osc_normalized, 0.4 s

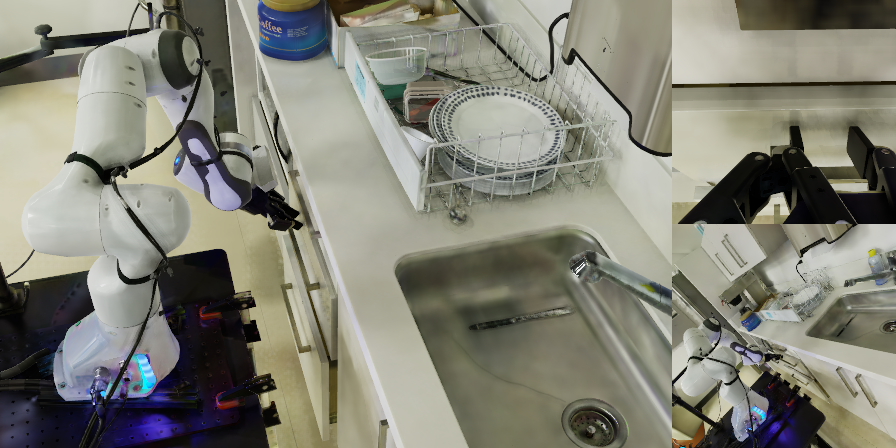R 465 -390 -228, -2 -75 -66, -100 4 -1, 40. Camera -1024 -94 1139, 71 -19 -67, -26 -97 0

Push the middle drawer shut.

[0.003, 0.000, -0.002, -0.008, 0.001, 0.003, 0.11]
